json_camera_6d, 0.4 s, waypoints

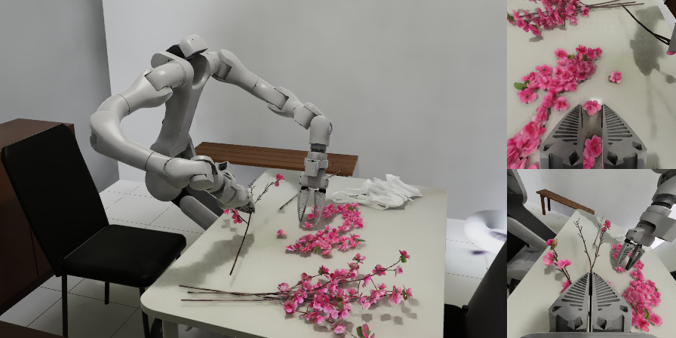R -8 138 1730, 42 39 82, 90 -25 -34, 4. L 195 178 1809, -14 99 -6, -95 -12 30, 46. Camera 823, 0 -94 -34
{"right": {"position": [-0.008, 0.138, 1.730], "rotation": [-0.073, -0.887, 0.455, 0.904, -0.252, -0.345], "gripper": 0.004}, "left": {"position": [0.195, 0.178, 1.809], "rotation": [-0.286, -0.099, -0.953, -0.948, -0.119, 0.296], "gripper": 0.046}}

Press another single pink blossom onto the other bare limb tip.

{"right": {"position": [-0.008, 0.138, 1.730], "rotation": [-0.074, -0.887, 0.457, 0.904, -0.252, -0.344], "gripper": 0.000}, "left": {"position": [0.194, 0.195, 1.810], "rotation": [-0.292, -0.099, -0.951, -0.946, -0.116, 0.303], "gripper": 0.047}}
